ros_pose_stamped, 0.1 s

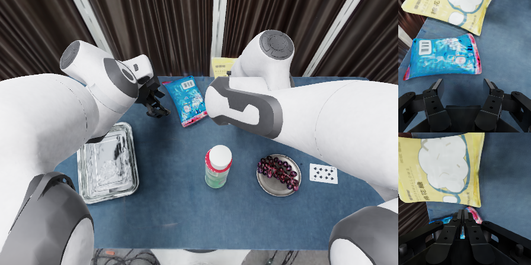R 632 -67 135, 22 19 -96, -97 1 -23, 1. L 607 137 121, 14 -46 -88, -93 -36 4, 60. Camera 200 -1 863, 39 3 -92, 3 -100 -2
right_pose: {position: {x: 0.6322, y: -0.0665, z: 0.1351}, orientation: {x: -0.703, y: 0.695, z: -0.012, w: 0.149}}
right_gripper: {position: 0.0013}
left_pose: {position: {x: 0.6070, y: 0.1369, z: 0.1207}, orientation: {x: 0.802, y: -0.543, z: 0.193, w: 0.157}}
left_gripper: {position: 0.0597}

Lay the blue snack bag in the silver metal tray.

right_pose: {position: {x: 0.6765, y: -0.0409, z: 0.1144}, orientation: {x: -0.758, y: 0.635, z: -0.010, w: 0.148}}
right_gripper: {position: 0.0004}
left_pose: {position: {x: 0.6287, y: 0.1421, z: 0.0987}, orientation: {x: 0.817, y: -0.543, z: 0.151, w: 0.117}}
left_gripper: {position: 0.0600}
